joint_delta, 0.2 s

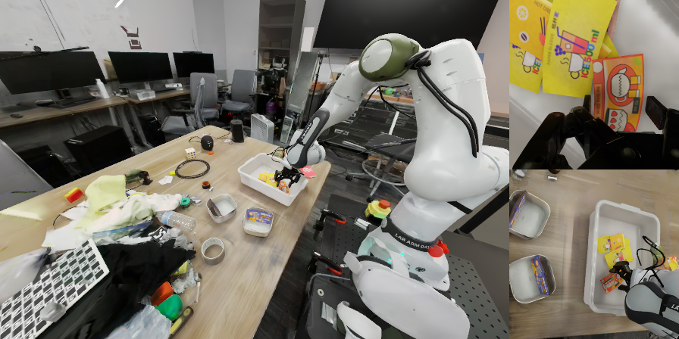R joints -44 38 14 -133 -3 174 -155, 463 -220 15, 12 9 -99, -82 -55 -15, 66. Camera 276 507 657, 37 -72 -59, -87 -48 3

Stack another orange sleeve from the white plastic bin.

R492499504494472504522490
